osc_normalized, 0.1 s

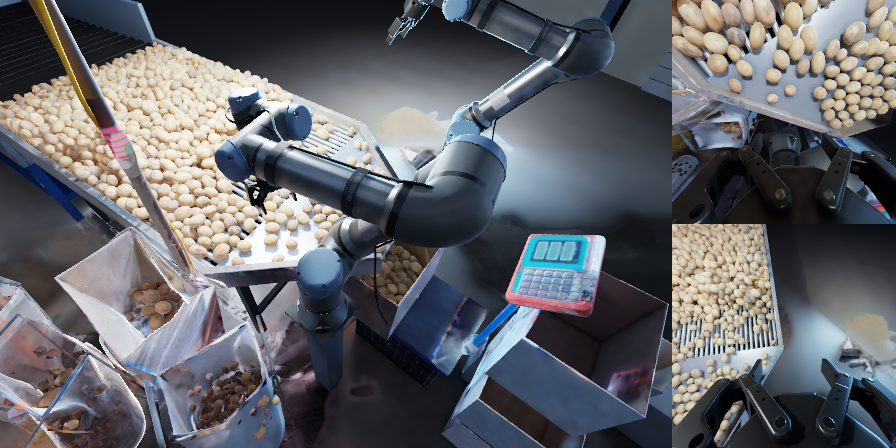R 376 -447 638, 50 1 -87, 1 -100 -1, 87. L 218 311 446, -20 2 -98, -31 -95 5, 88. Camera -318 678 1110, 43 -48 -76, -75 -66 -1

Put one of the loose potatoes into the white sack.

[0.000, 0.000, 0.000, 0.000, 0.000, 0.000, -1.00, 0.008, -0.003, -0.018, 0.005, -0.008, 0.016, -1.00]
